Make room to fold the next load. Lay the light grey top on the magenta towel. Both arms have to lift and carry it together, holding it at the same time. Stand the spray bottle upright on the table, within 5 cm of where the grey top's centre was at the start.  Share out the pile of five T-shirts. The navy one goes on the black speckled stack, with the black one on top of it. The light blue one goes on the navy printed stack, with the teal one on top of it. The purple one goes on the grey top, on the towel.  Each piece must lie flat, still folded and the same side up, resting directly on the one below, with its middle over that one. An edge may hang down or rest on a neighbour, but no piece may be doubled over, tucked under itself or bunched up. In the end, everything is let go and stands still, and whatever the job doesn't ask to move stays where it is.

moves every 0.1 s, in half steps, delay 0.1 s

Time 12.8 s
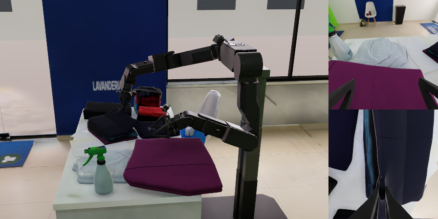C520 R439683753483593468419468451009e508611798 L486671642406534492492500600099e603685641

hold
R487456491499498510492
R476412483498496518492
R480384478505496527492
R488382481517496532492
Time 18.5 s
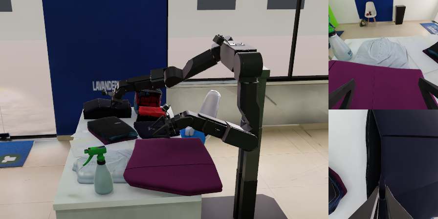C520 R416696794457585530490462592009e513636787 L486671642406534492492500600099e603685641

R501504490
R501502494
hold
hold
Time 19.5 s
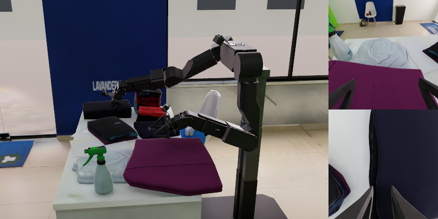C520 R416696793458586529489463592028e512636787 L486671642406534492492500600099e603685641

hold
hold
hold
R509468491500496500506
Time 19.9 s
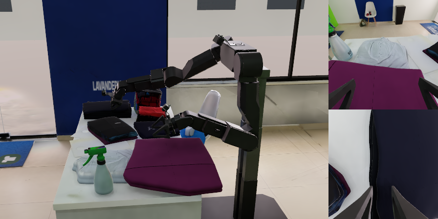C520 R416696792458586529489464593029e513637787 L486671642406534492492500600099e603685641

R518438484500490498506
R506434481501472506506
R507456493502464502500
R517478494504464496500
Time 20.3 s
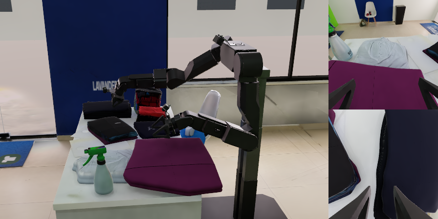C520 R419689787459588522476466591035e516640791 L486671642406534492492500600099e603685641

R523488492504464496500
R528492485505462494500
R530492485505462494500
R528490485505462494506
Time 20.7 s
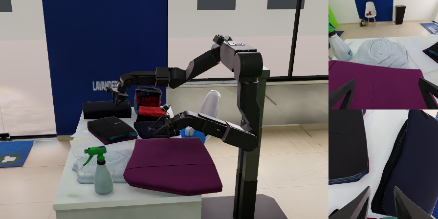C520 R423686782459591510450468581036e519640797 L486671642406534492492500600099e603685641

R528492485505464494506
R528494485505464494506
R528494485505462494500
R524494484505462494500
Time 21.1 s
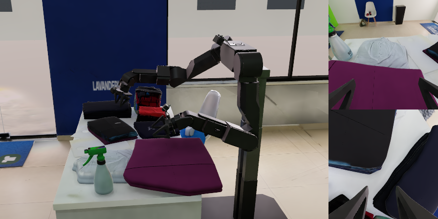C520 R429686776463593499427472563043e520639800 L486671642406534492492500600099e603685641

R520494484505464494500
R516492482505464494500
R520498484503464494500
R523510490505466492500
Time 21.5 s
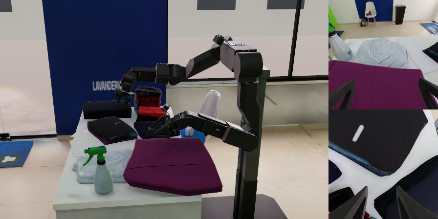C520 R434684768469594489411475538043e518635801 L486671642406534492492500600099e603685641

R525516493507466491500
R521518490507466491500
R518518484505466490500
R518520478505464490500
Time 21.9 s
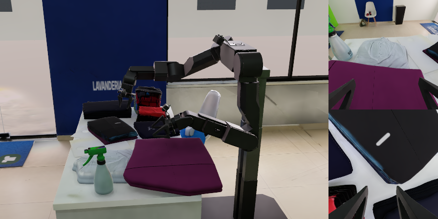C520 R438686763478596482403480512043e515630799 L486671642406534492492500600099e603685641

R519522472507464491500
R517522474507464491500
R514522479505462490500
R514526485507462491500
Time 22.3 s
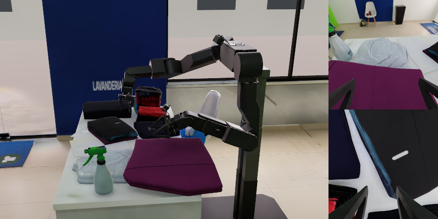C520 R442690756490597477402486485043e509622794 L486671642406534492492500600099e603685641

R511530491511468493500
R511528495511478495500
R506526503508484497500
R501524512506486497500
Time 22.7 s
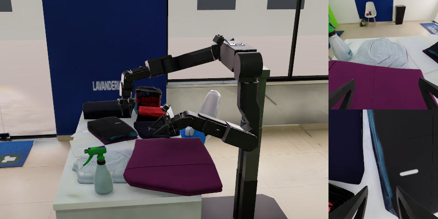C520 R444694752499597477407491465043e504614785 L486671642406534492492500600099e603685641

R499522514506488497500e488482465
R499520510506490499500
R499518510506490499500
R499518510504490498500
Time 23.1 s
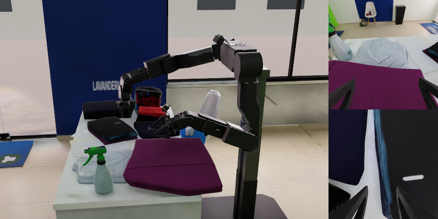C520 R443698752502597478410492457043e501612778 L486671642406534492492500600099e603685641

R501520510506490497500
R499512510506494499500
R499506510
R499502508
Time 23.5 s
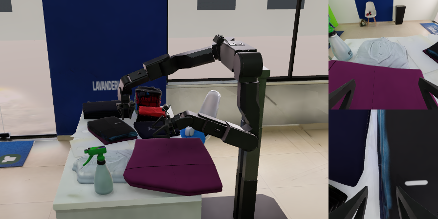C520 R443700752505598479412494453043e500613773 L486671642406534492492500600099e603685641

R499502508
R499502508
R501502508
R499500506
hold
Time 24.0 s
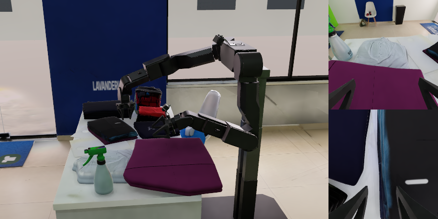C520 R443700752505598480412494453043e500613773 L486671642406534492492500600099e603685641

hold
hold
hold
R504506502
R506512503
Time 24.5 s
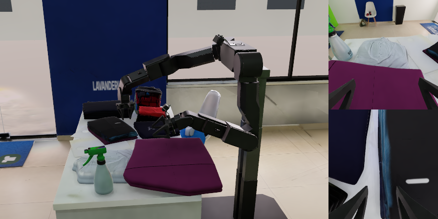C520 R443700753505598480412495452043e500613773 L486671642406534492492500600099e603685641

R508512503498498498500
R510516503
R511520507
R512520503
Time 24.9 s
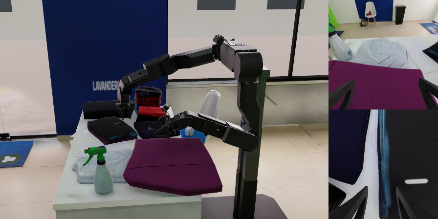C520 R443700753504598480413494451043e500613773 L486671642406534492492500600099e603685641

R516524504
R516526504
R514524501
R514524505
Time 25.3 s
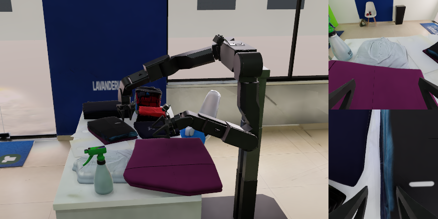C520 R444703753504598481413494451043e501614773 L486671642406534492492500600099e603685641

R514522503
R516524502
R518528504
R500500500500500500500
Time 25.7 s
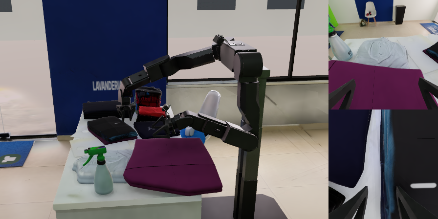C520 R443703753504598481413494450043e501614773 L486671642406534492492500600099e603685641

R500500500
hold
R502504502
R504500500500502500491
R506496501500502500491
R508498497496500498460
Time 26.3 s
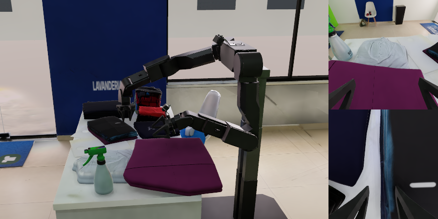C520 R443703754503598483413494451037e501614774 L486671642406534492492500600099e603685641

R507498495496498500465
R504500496498500500481
R505500494496500498492
R505500494496500498492
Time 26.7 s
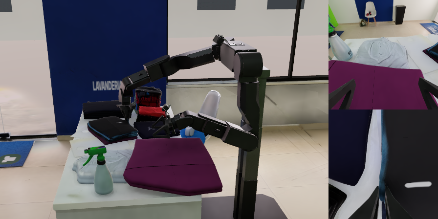C520 R444703754503598482413494451008e501614775 L486671642406534492492500600099e603685641

R502502496498500500492
R487464489493500509492
R474430483488500519492
R456406475481498526492
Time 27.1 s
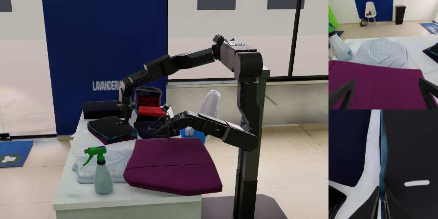C520 R443700753500598480413490452009e502613778 L486671642406534492492500600099e603685641

R451404467481496530492
R475446469486496517492
R498480480494496503492
R503498492
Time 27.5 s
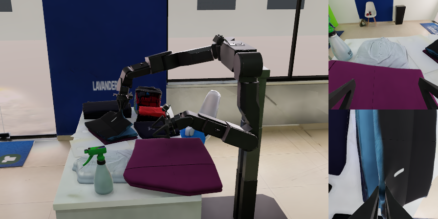C520 R435686750485595472416473453009e504609788 L486671642406534492492500600099e603685641

R503500490
R503500492
R503500492
R503500492
R503500494
hold
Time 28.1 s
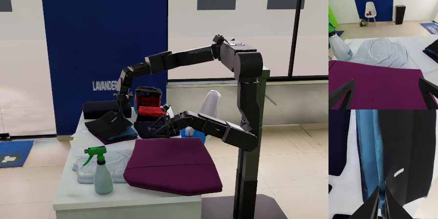C520 R436686749485595471416473453009e504609788 L486671642406534492492500600099e603685641

hold
hold
hold
R489458493495498512492
R476416483492498523492
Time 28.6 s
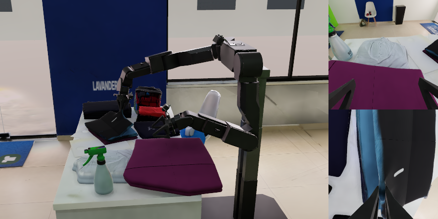C520 R436686749485595471417472452009e504608789 L486671642406534492492500600099e603685641

R479392486501498530492
R487390491513498532492
R501418488519494530492
R505442492523494527492
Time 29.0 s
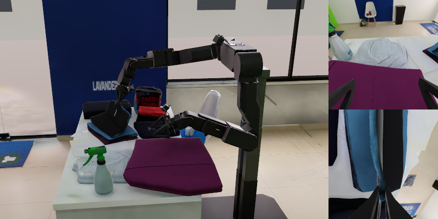C520 R433669747467592478423460450008e507606797 L486671642406534492492500600099e603685641

R495470524512504515492
R480486556503514508492
R476494572502518504492
R476500578502520502492
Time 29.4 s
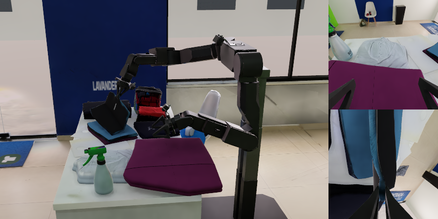C520 R432662750457589485427456447008e508605800 L486671642406534492492500600099e603685641

R469502583502522502492
R466504593502524502492
R474504576504518502492
R474502574502518502492
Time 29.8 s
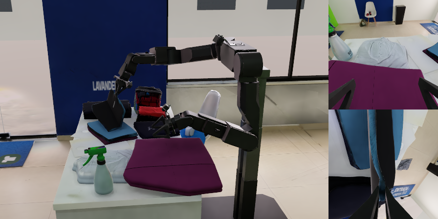C520 R428663761455589490422456455008e510605803 L486671642406534492492500600099e603685641

R470498577500520502492
R464496597502526502492
R472492579502520504492
R474494578500520504492
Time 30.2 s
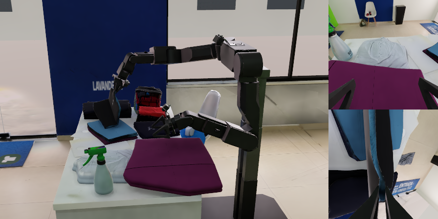C520 R423663771453588493419454464009e510604804 L486671642406534492492500600099e603685641

R469498581500522502492
R464498597500526502492
R468496579496532504492
R476502554489536505492
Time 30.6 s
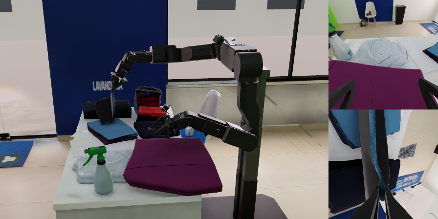C520 R418663785451587497416452476009e510603805 L486671642406534492492500600099e603685641

R482508522481534504492
R488518515482534502492
R493522513480536502492
R492520515479536504492
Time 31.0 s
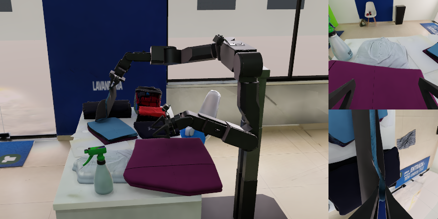C520 R415663789447585500415447502009e511606805 L486671642406534492492500600099e603685641

R493520513481534504492
R495522508480534502492
R498526504482534502492
R500528504486536503492
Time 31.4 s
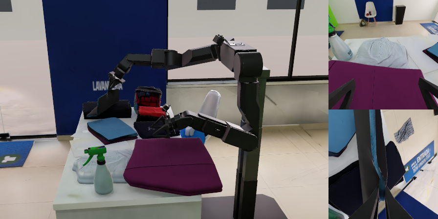C520 R413665792443582503422445529008e513614806 L486671642406534492492500600099e603685641

R504532500492536503492
R503530490496534504492
R503526476494532503492
R503526474494532503492
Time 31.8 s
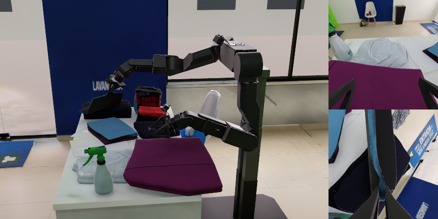C520 R413670795444581516435445553008e515623804 L486671642406534492492500600099e603685641

R506532481496532504492
R508536483496534504492
R510548485494534501492
R512554485494532499492
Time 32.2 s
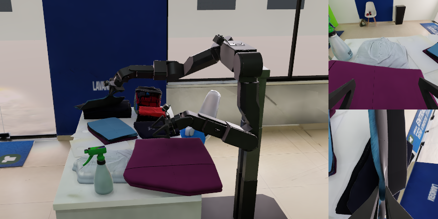C520 R414675793447580529454444569008e515630799 L486671642406534492492500600099e603685641

R513562489496532498492
R514566499496528496492
R518564504497524492492
R515544510501516492492
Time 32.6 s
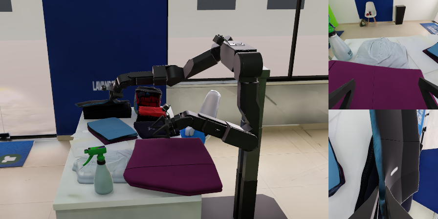C520 R415683790452580535470447579008e514635793 L486671642406534492492500600099e603685641

R511536507496512496492
R508532505492514497492
R510536503490516495492
R510534501492514495492
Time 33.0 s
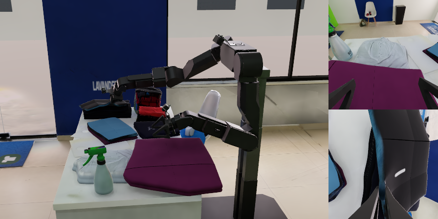C520 R416688790456582537477450584008e513636790 L486671642406534492492500600099e603685641

R506526501494510497492
R504522498486512499492
R502522496478516498492
R500518498480516498492
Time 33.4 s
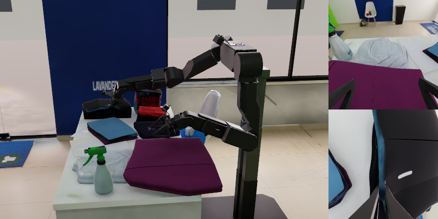C520 R417693790459585533484457589008e513637788 L486671642406534492492500600099e603685641

R502514498488510497492
R504512498496504496492
R506512501
R504510498
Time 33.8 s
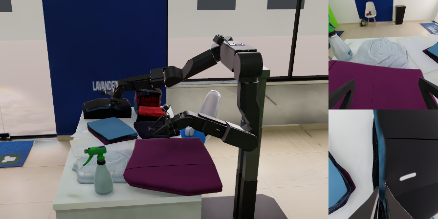C520 R417694790461587530488463592009e512636787 L486671642406534492492500600099e603685641

R504508498
R504508498
R502506498
hold
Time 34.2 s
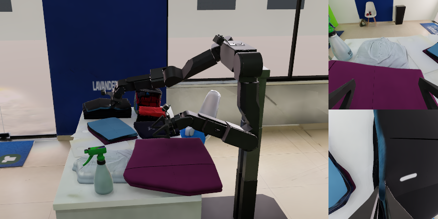C520 R417694790461587530489464592009e512635786 L486671642406534492492500600099e603685641

hold
hold
hold
R500498500500500502522
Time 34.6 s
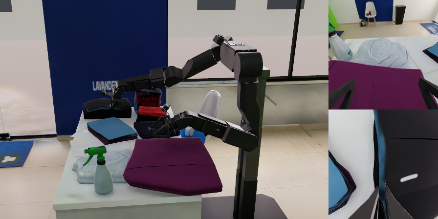C520 R417695790462588529489464593009e511635786 L486671642406534492492500600099e603685641

R500500500500500502522
R500500502500498500517
hold
hold
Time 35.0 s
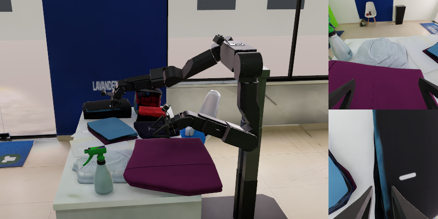C520 R417695790462588529488464593029e511635786 L486671642406534492492500600099e603685641

hold
hold
R505460488500500500506
R511422473500500500506
R505430448497494506507
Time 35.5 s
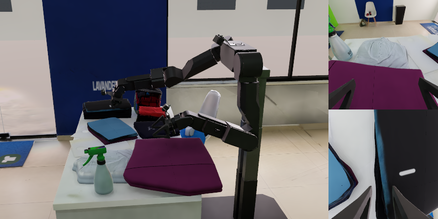C520 R419691788465589530488464593032e512636786 L486671642406534492492500600099e603685641

R509458437494490503505
R514490445494490497500
R518506440494492495505
R522508426495492493505
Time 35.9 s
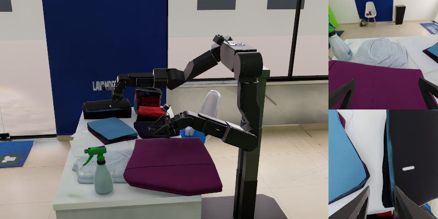C520 R421683779464589527485466593038e515640787 L486671642406534492492500600099e603685641

R521506412492488495500
R521506412493488493505
R523506418495490493500
R523506420494490495500
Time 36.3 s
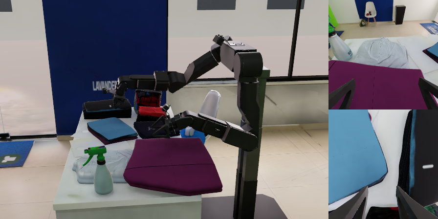C520 R425684766467592522478470593044e515644783 L486671642406534492492500600099e603685641

R525508416495488493505
R527510416495490491500
R523506416493490493500
R525506416493488493500
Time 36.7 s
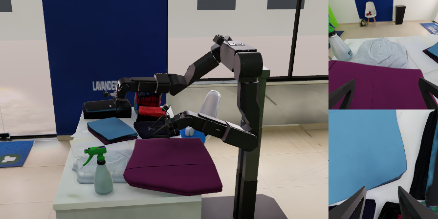C520 R429685751471594517472475593049e515646777 L486671642406534492492500600099e603685641

R526508420495490493500
R526510420495490493500
R527510416495488491508
R529508417495490491508
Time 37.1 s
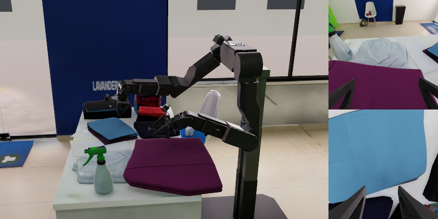C520 R434686737474596512466479592051e515648770 L486671642406534492492500600099e603685641

R526508420495490493505
R526514422495490491505
R528520425495490489505e493492467
R523522438495490489500e491490475
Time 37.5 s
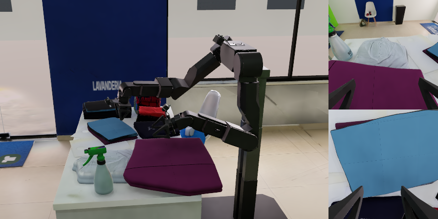C520 R438687722478597506459485590059e515648763 L486671642406534492492500600099e603685641

R515530453503492494500
R509530451498498496500
R512532447499496494500
R510524465501496494500
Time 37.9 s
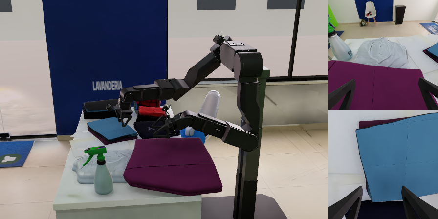C520 R441692711481598503455489589060e514648757 L486671642406534492492500600099e603685641

R504522482
R499524488e487478491
R504526482500498496500e485476488
R499520494506496497500
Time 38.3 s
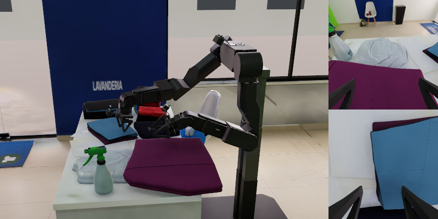C520 R442697705483599501454491588060e513646753 L486671642406534492492500600099e603685641

R498518498
R501514488
R504514484
R503514488
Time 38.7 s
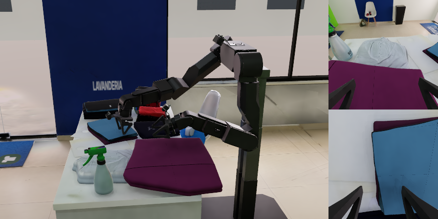C520 R442700705484599503453490588060e512644751 L486671642406534492492500600099e603685641

R503514490500498496500
R503508494
R500502496
hold
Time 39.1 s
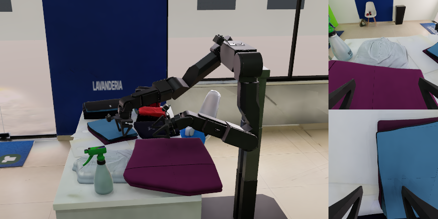C520 R442702704485599503452490587060e512643749 L486671642406534492492500600099e603685641

R500500496
R503500494
R503500494
R500500496
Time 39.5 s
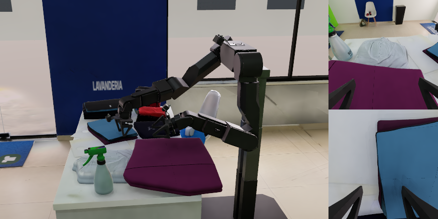C520 R442702703485599503452490587060e512643749 L486671642406534492492500600099e603685641

hold
hold
hold
hold
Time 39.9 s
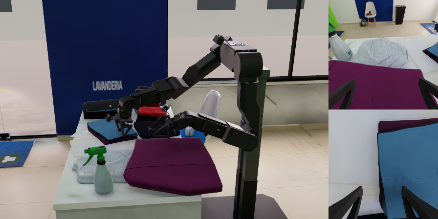C520 R442702703485599503452490587060e511642749 L486671642406534492492500600099e603685641

R504506496
R507510495498502500500
R509512493
R511516493
R513520493
R514522497
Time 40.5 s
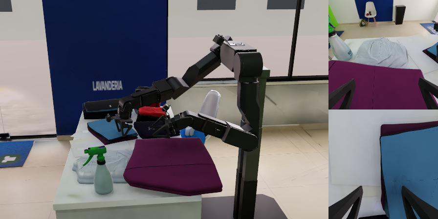C520 R442702701484599502453491588060e512643748 L486671642406534492492500600099e603685641

R514524501
R514526503
R512522503
R514524503e499500506
